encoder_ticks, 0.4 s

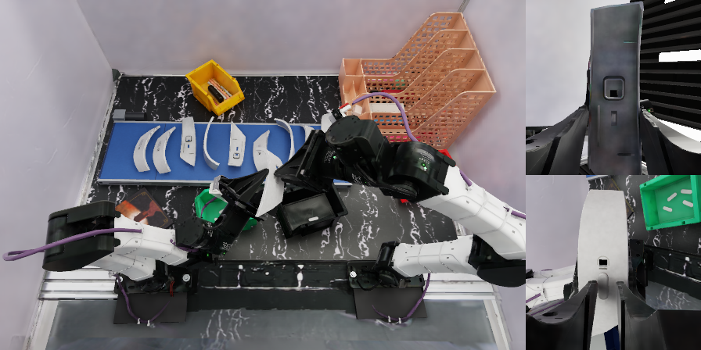R joints 63 64 84 -56 8 77, 129 -21 356, 49 64 -59, -6 -65 -76, 16. L joints -81 72 17 85 -39 -106, 127 8 335, 73 -56 40, 12 67 73, 47. Camera -203 36 946, 49 -2 -87, -2 -100 1
2770,2776,3000,1406,2141,2927,16,1131,2869,2241,3019,1608,840,47

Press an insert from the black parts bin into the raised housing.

2866,2783,2996,1412,2452,3004,56,1133,2872,2226,3031,1597,845,3
